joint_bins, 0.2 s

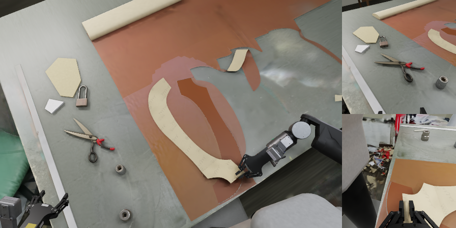R joints 0 66 -21 -118 37 0 69, 222 -79 68, -22 89 -41, 97 25 3, 9. L joints 43 59 -63 -91 -32 32 -72, 359 533 146, 70 -38 -60, -48 -88 0, 70. Camera 154 210 959, 39 -14 -91, -34 -94 0

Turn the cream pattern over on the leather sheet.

156 129 128 126 144 138 142 0 128 128 128 128 128 128 128 255
